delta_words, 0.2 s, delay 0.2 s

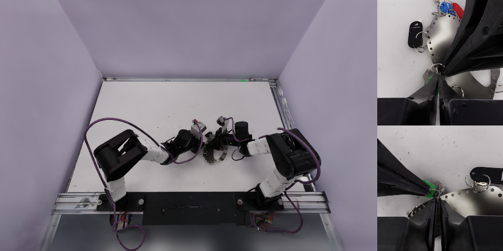R 108 820 386, -85 41 32, 51 49 71, 2. L 76 810 383, 73 43 53, 66 -25 -71, 3. Camera 854, 0 86 52, 100 0 0

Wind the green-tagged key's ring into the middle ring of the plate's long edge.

R right 0 close 2 L left 1 down 7 tipnear 1 close 3
